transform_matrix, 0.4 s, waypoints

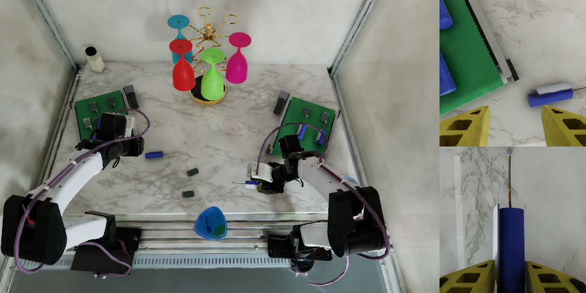R 197 -178 43, 3 50 -87, 100 -1 3, 22. L 298 265 101, 57 -6 -82, -3 -100 6, 40. Camera -175 -30 946, 49 0 -87, 4 -100 3
right matrix: -0.003 0.999 0.032 0.197 0.866 -0.013 0.500 -0.178 0.500 0.029 -0.865 0.043; gripper: 0.022
left matrix: 0.822 -0.029 0.569 0.298 0.008 -0.998 -0.062 0.265 0.570 0.056 -0.820 0.101; gripper: 0.040

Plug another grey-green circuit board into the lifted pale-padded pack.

right matrix: 0.013 1.000 -0.015 0.189 0.874 -0.004 0.486 -0.179 0.486 -0.020 -0.874 0.068; gripper: 0.000
left matrix: 0.684 -0.426 0.592 0.281 -0.264 -0.901 -0.344 0.195 0.680 0.079 -0.729 0.099; gripper: 0.041
